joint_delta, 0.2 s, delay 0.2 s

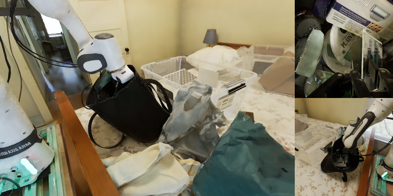R joints 15 6 0 -154 36 174 19, 462 89 152, 26 13 -96, 58 77 26, 23. Camera 193 -550 544, 45 75 -49, 84 -53 -5

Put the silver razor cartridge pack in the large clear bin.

R494400470445369432633477
